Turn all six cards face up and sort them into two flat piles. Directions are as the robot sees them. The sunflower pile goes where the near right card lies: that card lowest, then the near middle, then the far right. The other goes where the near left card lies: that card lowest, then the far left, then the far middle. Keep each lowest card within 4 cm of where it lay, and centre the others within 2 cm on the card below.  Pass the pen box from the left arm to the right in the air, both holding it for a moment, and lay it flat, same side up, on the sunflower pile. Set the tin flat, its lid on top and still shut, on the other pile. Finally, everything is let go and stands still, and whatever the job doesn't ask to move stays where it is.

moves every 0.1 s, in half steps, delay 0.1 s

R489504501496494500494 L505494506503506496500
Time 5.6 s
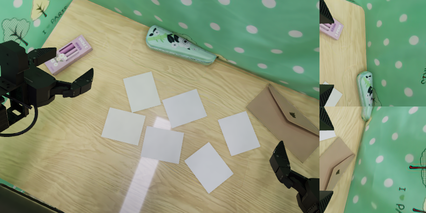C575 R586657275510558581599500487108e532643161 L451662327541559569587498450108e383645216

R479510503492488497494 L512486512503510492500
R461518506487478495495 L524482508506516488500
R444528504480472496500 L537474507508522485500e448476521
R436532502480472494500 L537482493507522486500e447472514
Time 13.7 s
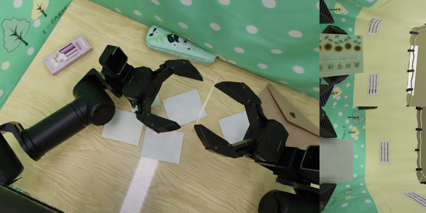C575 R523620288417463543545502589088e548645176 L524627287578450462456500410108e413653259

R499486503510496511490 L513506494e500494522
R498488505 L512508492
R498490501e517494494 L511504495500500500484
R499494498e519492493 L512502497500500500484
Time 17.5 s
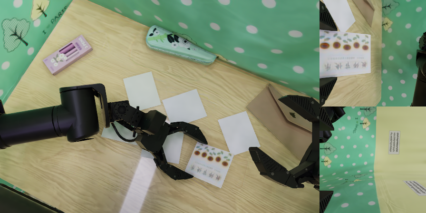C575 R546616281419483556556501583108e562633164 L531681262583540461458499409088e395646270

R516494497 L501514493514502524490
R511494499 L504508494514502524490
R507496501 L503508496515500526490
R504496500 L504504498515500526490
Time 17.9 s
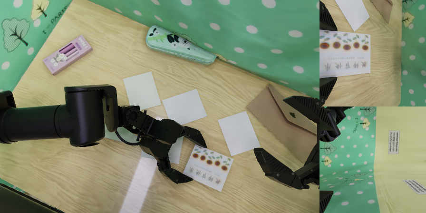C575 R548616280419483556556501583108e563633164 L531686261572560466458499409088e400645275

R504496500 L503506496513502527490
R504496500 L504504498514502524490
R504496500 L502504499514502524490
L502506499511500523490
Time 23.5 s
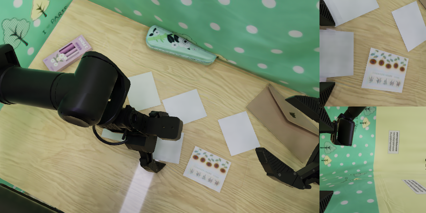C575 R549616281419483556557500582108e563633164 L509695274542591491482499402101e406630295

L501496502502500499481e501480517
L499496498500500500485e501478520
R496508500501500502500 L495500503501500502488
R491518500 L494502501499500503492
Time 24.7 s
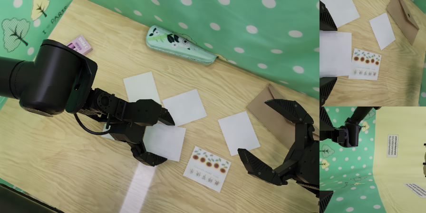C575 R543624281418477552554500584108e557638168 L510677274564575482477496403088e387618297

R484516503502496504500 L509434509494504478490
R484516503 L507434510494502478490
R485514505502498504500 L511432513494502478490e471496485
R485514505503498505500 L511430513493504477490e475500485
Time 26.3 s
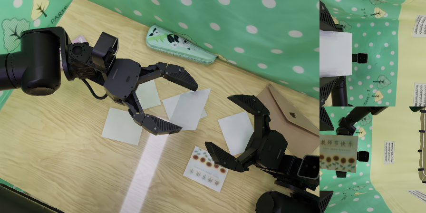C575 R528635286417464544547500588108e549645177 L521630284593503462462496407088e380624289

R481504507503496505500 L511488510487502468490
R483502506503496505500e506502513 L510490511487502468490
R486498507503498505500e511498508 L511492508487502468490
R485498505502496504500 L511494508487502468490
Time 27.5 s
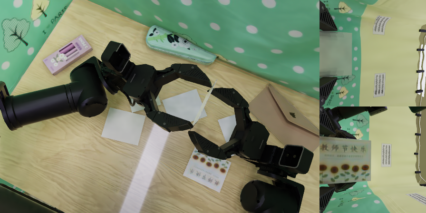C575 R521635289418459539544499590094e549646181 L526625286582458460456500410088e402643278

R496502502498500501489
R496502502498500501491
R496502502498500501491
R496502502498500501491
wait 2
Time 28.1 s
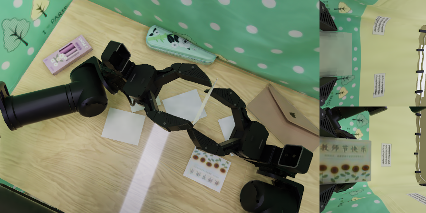C575 R521635289418459540544499590088e549646181 L526625286582458460456500410088e403643278

hold
hold
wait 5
L498500501500500500515
L496500502500500500515
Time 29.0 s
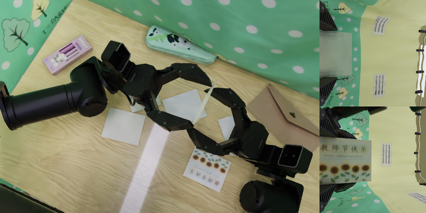C575 R520635289418459540544500590088e549646181 L526625286582458461457500410088e402643278

R507504492499498494490 L486504502503500505512
R522502490497500488490 L477510507504500513506
R534514479492500479490 L462522509509498523500
R539526470489500472490 L452532507511498528500
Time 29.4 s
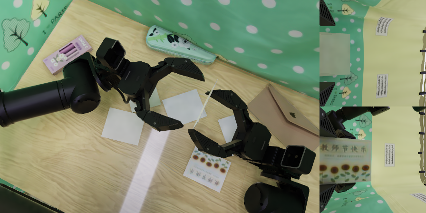C575 R522637288416465540543500590088e552645179 L523626287585464460457499410102e396640280

R539534466489500472490 L444542504509498529500
R534536464491500476490 L445546502508498525500
R522528472492500484490 L457542498507498519500
R520528473492500484490 L459546497505498520500
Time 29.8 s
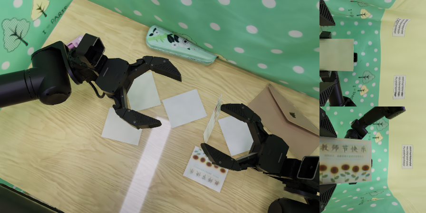C575 R528644282411483542543500590088e560639172 L513634289590483460460498409102e382632282

R521536470492500479490 L453554498506500522500
R522532472493500481490 L455552499505500520500e461478488
R520532473493500481490 L457552498505498520500e462478485
R519538471492500479490 L453556498506498522500
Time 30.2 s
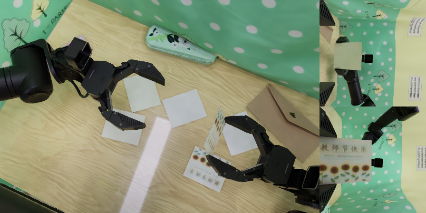C575 R532652276410498543543500590088e563634167 L505643289592498461461497408102e373627281

R518534473493500481490 L457552498506498522500
R516534473491500482490 L459552497506498522500
R517538470492500479490 L455560495506498522500
R514534473494500483490 L458556496503498521500
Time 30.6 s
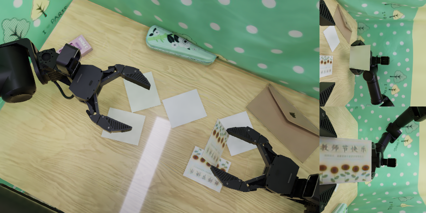C575 R535660270410513542543500590088e566630163 L496653289592514463463497407102e366621279

R515536475491500482490 L460556495504498522500
R515542471490500478490 L456562497508498525500
R513530476494500483490 L464548495505500520500
R511532477493498481490 L468544493504500522500
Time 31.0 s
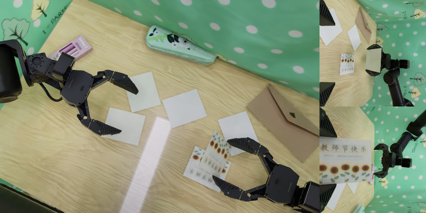C575 R537669265413528541543500590088e568626158 L488664289589529466465496406102e361615279

R515542475490498474490 L464552495507498528500
R515540475487500473490 L465550497509496529500
R510536475487500473490 L471544496510498531500
R507530481487498473490 L475536494510498531500
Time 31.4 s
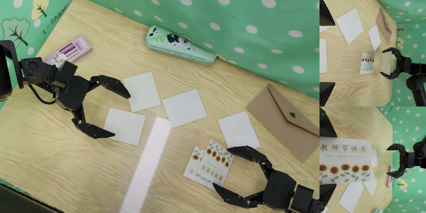C575 R540678260420546538543500590088e570621155 L482674289582548470468495405102e358609279

R506526484487498473490 L481528498509498529500
R506520488489498472490 L484524494509498529500
R504516489490498474490 L486520498509498529500
R501512493490496474490 L488516497509498529500
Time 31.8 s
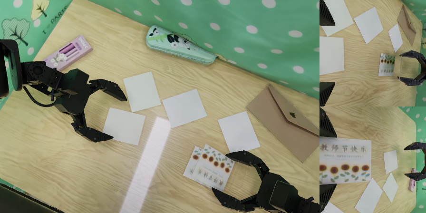C575 R541684257431565533543500590088e573615152 L478681288570567476472496404102e358607280

R502510495487498473490 L493514499509498529500e519522511
R501506497489498472490 L496510497509500529500e529532515
R499504498490496474490 L496508495509498529500
R496506497488496475490 L496506497511498528500
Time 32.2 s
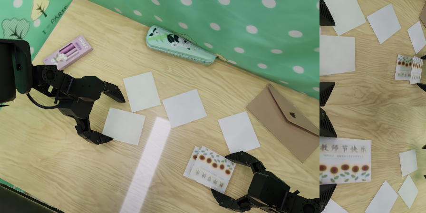C575 R542688255446580526543500590088e577610154 L476685289553583483475497403102e363611283

R497506499487498473490 L498508496511498528500
R496504502491496477490 L498510496508498525500
R495504503493496481490 L501510497506500522500
R497502504497498488490 L500508500503500512500
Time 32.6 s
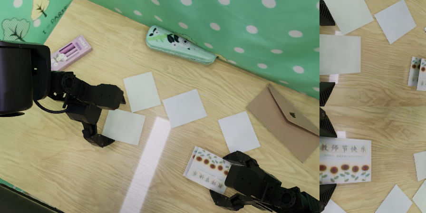C575 R543690254461590518543501590088e582607159 L475687289536593490477499403102e373617289

R495496504
R499496503 L495504498
L495504498
L495504498
L495502498
L496502497
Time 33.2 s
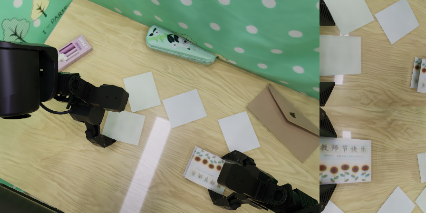C575 R542690254464592517542500591088e584607162 L475687289534594491477500403102e376619291

hold
hold
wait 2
R496508502 L505518496
R494514505 L507536492
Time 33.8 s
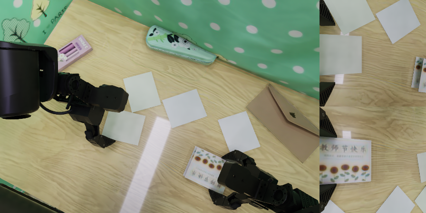C575 R542690255464592517542500591088e584607162 L475688288534594491477499403102e377619291

R496514502 L509540491
R500510500 L511534495
R502506499498500501514 L508524498
R500504500498500501514 L505516497
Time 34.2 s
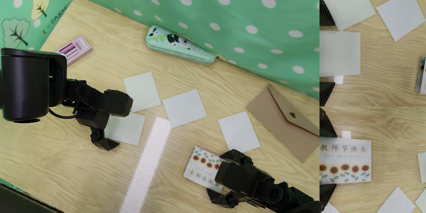C575 R541692255463592517542500591089e584608163 L477694287533594491477499403102e378621290

R504498498500500500512 L503506501500500500489
R505492497500500500506 L503500501500500500489
R499484498503500505507 L501496502500500500481
R492478502506500513506 L500496500500500500485e501488511
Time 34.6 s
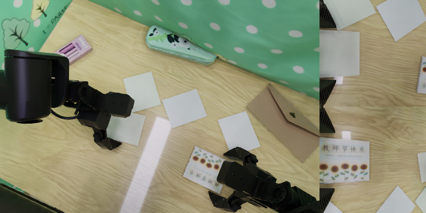C575 R542691256463591517541500591102e584608162 L477695287534594491477499403094e378622290

R484466508508502521505 L500498496500500500487e501486511
R480456514510504526500 L496502497500500500492
R478448524513504527500 L503494496497500495492
R475446527513502527500 L509484496495502489492
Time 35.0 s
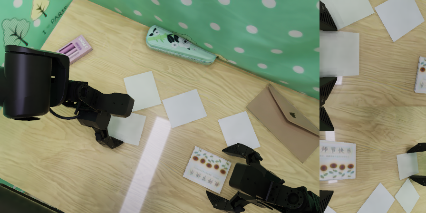C575 R537682258448583523541500591107e580609157 L478694287535593491477499403088e378620291

R485464520510502517500 L508486498496502491490
R484462527510502517500 L517472499494502483490
R472448533510502526500 L529454495490502469490
R467440542514502529500 L536436505489502468490
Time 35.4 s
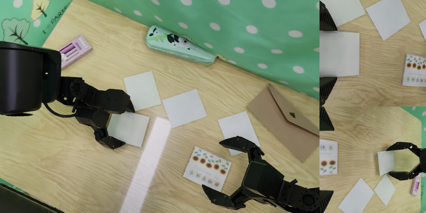C575 R532672263436571529541500591107e577613156 L482689286546588486475497403088e373617289

R466442545514502529500 L539426508489502468490
R464444546514502529500 L546416518491502467490
R463444549514502529500 L541416520489502468490
R461446548514500529500 L541412525491502467490
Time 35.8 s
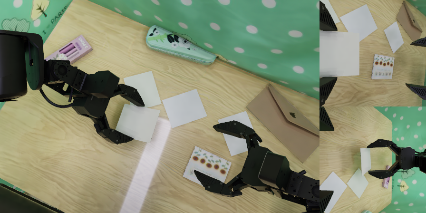C575 R524660272423553536542500591107e574620160 L490672286565572477471495404088e367613287

R459446548516500528500 L537412527491502467490
R459448548515500531500 L533416527489502468490
R461452548515502531500 L527422525489502468490
R463460544514502529500 L523432520489502468490
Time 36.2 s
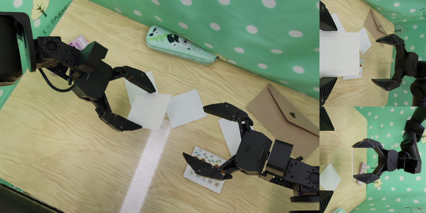C575 R516649281414531540542499591107e569629166 L498654290580552470468495406088e366613286

R464464540512500530500 L521438516489502468490e507528486
R465470534513500532500 L515450513489502468490e507534483
R469474533515500531500 L511454510488502466490
R475482525512500530500 L509466509486502467490
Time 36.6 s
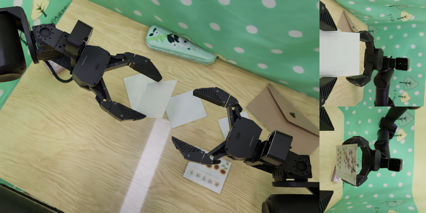C575 R509641289410508543543499590107e561638172 L502641293589528464464496407088e367617283

R477484522512500530500 L508470507487502468490
R480490518513502532500e435536527 L505476506487502468490
R481492516513502532500e433534527 L504478505488502466490
R485494514513500532500 L504484505487502468490
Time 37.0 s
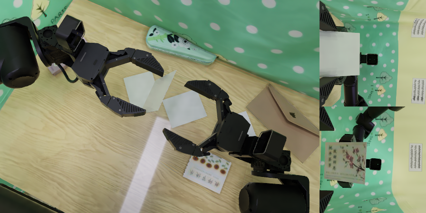C575 R505637293411484542543499590107e550645178 L503633293592502460460497408088e371625280

R486496513512500530500 L503486505487502468490
R486494513510502526500 L502488504486502467490
R487488511509500523500 L502492504486502467490
R488494508504500513500e505502515 L504492503489502472490
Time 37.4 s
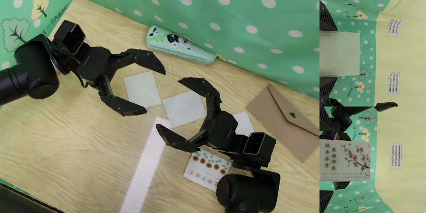C575 R502635295416463540543499590107e540649183 L504629293588476459457499410088e380635276

R488502508e523496507 L504492503491500477490
R485512505 L502490504494500487490
R486508507 L502492504e509510491
R487506506500500500484 L501494502e504506494
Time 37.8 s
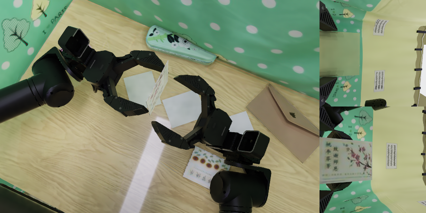C575 R500635296418459539543500590107e542649185 L504627294583463460456500410088e386641273

R487502506500500500484e515496504 L502496499
R491502504498500501474e521494503
R493504499499498498481
R497504499500498500489
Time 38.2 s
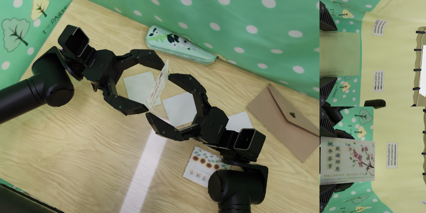C575 R499635297418459540544500590089e543649186 L504627294583462460456500410087e387641272

R495504498500498500491
R495504498500500500491
R495502498500500500491
R495502498
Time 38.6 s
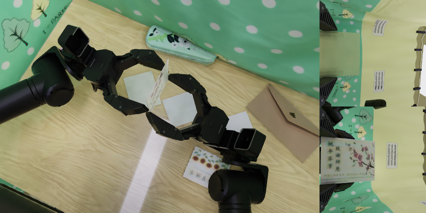C575 R499635297418459540544499590088e544649187 L504627294583463460456500410087e387641272

R496502500
R496502500
R497502499
R497502499
R496502500
R497502499
R497502499
R497502499
R497502499
R497502499 L498500501500500500521
L496500502500500500521
R496512497497500493490 L487500506503494505517
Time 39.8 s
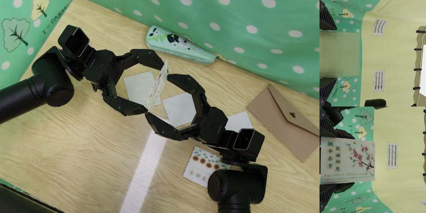C575 R498636297418459539543499590088e544649186 L504627294583462459456500410095e386641272

R501520497494500487490 L478502510505490511508
R495536489490498478490e538486482 L459502515509484518500
R489550485488500470490e543482475 L445500520509478523500
R481558478488498470490 L441498520509482520500
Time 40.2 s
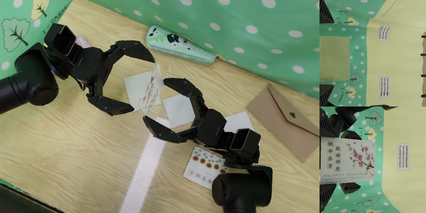C575 R496642296413472541543499590088e548647184 L499627297590472467466499406108e377636272

R479560475489498472490 L447498514508486516500
R485542483491500482490 L463498511505490511500
R487542482492500484490 L469498508
R482554480491498477490 L468496511
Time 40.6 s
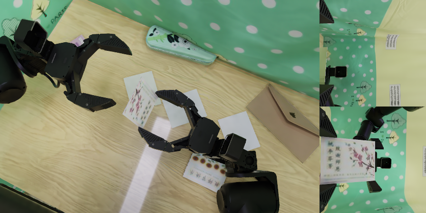C575 R492654292409491541542498591088e553644179 L490627300595482475474500403108e363625271

R484546481491498482490 L471498514
R485544483491500480490 L473500513
R480556481490500474490 L473498513e489492492
R485538483493498481490 L481500511e492496493
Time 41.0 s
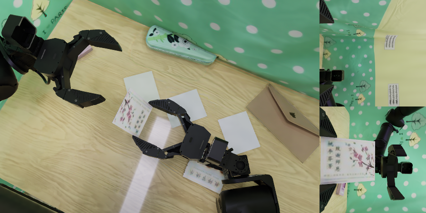C575 R488665288409509541541498591088e555643176 L484626302595482474474500403108e361622270

R488534484491498482490 L483500510
R486546485489498472490e506494490 L478500510
R485544483488498470490e508494494 L478500510
R486534489489500472490 L482500509
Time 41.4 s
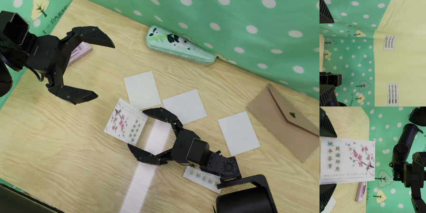C575 R484676284412529538539498592088e557641174 L481625304595482475474500403108e360621270

R490530489488498470490 L484498508
R492522493490496469490 L485498510
R494516496490496469490 L486500507
R495514498490498469490 L486500507
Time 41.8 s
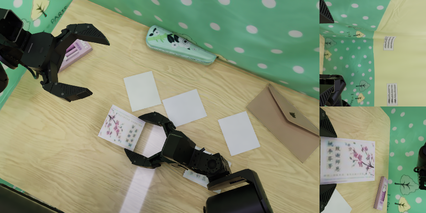C575 R483684282421552532537499593088e560640177 L478625305595482475474500403108e358619270

R496508500490498469490 L486500507
R493506499488496470490 L486500509
R492502502491496471490 L490500507
R493500503491496471490 L495500503
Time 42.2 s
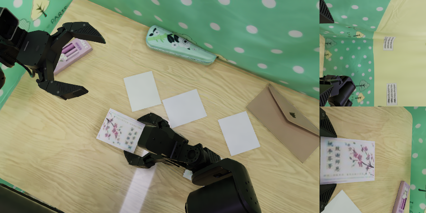C575 R483688281435572525536500593088e561641187 L476625306595482475474500403108e358618270

R493502503490496469490 L496500502
R492500506490496469490
R493502503492496475490
R496504506494496478490
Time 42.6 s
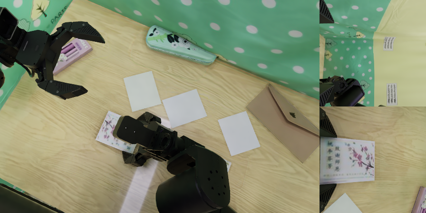C575 R482690280453586517535501594088e560642204 L476625306595483475474500403108e357618270

R500504504496498487490
R497496508
hold
hold
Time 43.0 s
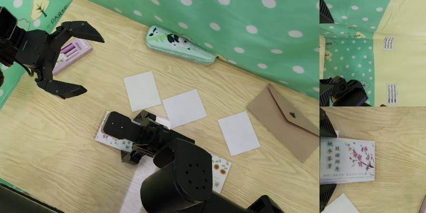C575 R482691280459590515534500594088e559641214 L476625306595483475474500403108e357617270

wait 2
R504506503
R505512502
R504512500
R502510499
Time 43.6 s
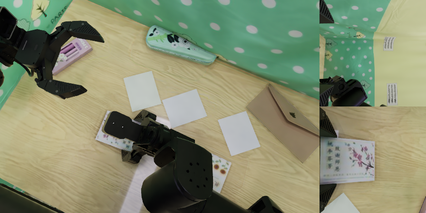C575 R482692281459590515534500594088e559641213 L476625306595483475474500403108e357617270

R502504499500500500514
R502502499500500500514
R504496500500500500511
R506490499500500500506
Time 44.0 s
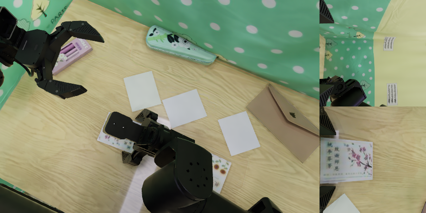C575 R482693281460590514534500594098e559641212 L476625306595483475474500403108e357617270

R506480504500504500500e492506497
R503474507500510500500e483508501
R497470521501518502500
R501466539501522502500
